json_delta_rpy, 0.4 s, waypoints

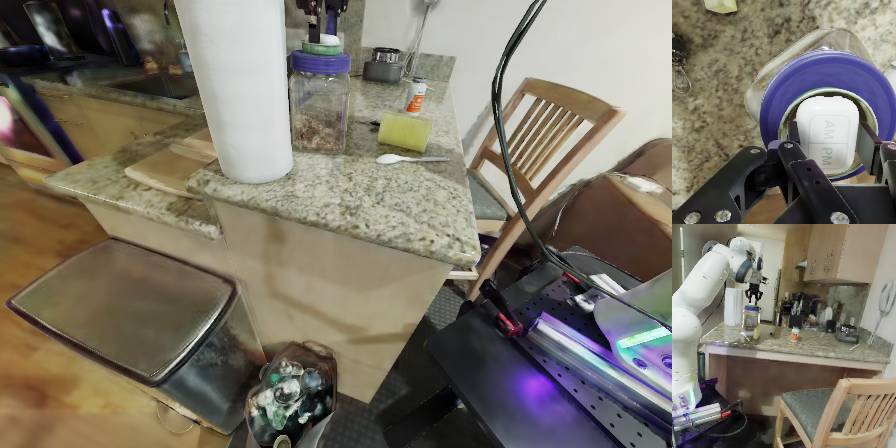R 602 328 200, 0 0 -100, -44 90 0, 44. Camera 100 570 238, 64 -38 -66, -47 -88 6

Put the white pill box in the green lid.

{"arm": {"position": {"x": -1.0, "y": 0.1, "z": 0.5}, "rotation": {"roll": 0.0, "pitch": -0.3, "yaw": -0.7}, "grip": 0.05}}
